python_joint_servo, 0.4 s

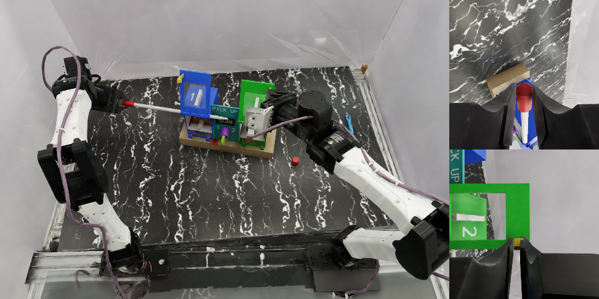R joints 32 70 59 -1 -7 -75, 363 -93 329, 76 61 -22, 33 -8 94, 9. L joints 14 107 98 -49 11 -68, 462 354 198, 55 -6 -83, 81 -19 55, 18. Camera -184 18 967, 51 1 -86, -2 -100 -3
right.servo_j([0.556, 1.220, 1.026, -0.022, -0.117, -1.311])
right.gripper.move(0.009)
left.servo_j([0.240, 1.862, 1.704, -0.853, 0.187, -1.181])
left.gripper.move(0.018)

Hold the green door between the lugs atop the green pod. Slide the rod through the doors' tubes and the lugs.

right.servo_j([0.556, 1.220, 1.028, -0.025, -0.117, -1.311])
right.gripper.move(0.000)
left.servo_j([0.202, 1.831, 1.664, -0.851, 0.190, -1.206])
left.gripper.move(0.014)
